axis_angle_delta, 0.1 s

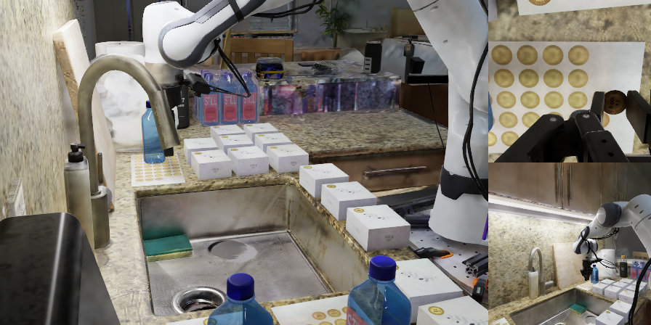R 541 -427 77, 0 0 -100, 21 98 0, 18. Camera 875 772 459, -39 -87 -32, -91 41 0

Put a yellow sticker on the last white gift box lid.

position: -0.3 0.4 0.4; gripper: 0.9
